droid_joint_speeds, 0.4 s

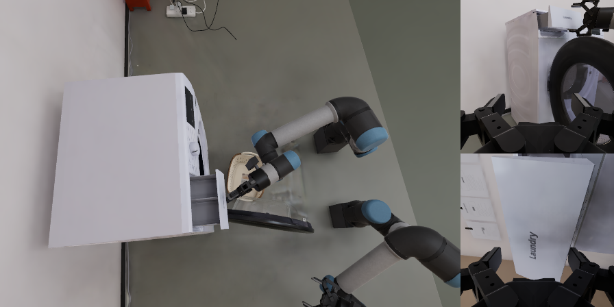R joints -163 -63 74 -198 -82 88, 723 154 799, 90 43 11, 12 0 -99, 85. L joints -138 -71 111 -212 -166 8, 453 515 616, 83 -56 -3, -56 -83 0, 85. Camera 728 265 1712, -3 -29 -96, -99 11 0

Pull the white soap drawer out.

[-0.01, -0.07, 0.14, 0.14, 0.03, -0.03, 0.00, 0.00, 0.00, 0.00, 0.00, 0.00, 0.00, 0.00]
